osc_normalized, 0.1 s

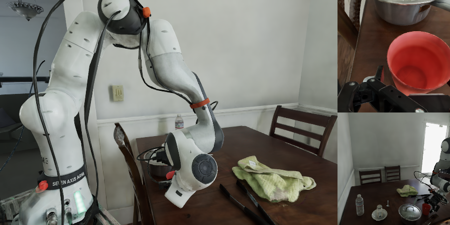R 342 -161 47, 38 68 -63, 87 -50 -1, 88. Camera -137 -623 498, 68 70 -22, 71 -71 -3

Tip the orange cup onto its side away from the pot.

[-0.002, -0.001, -0.003, 0.001, -0.001, -0.004, -1.00]
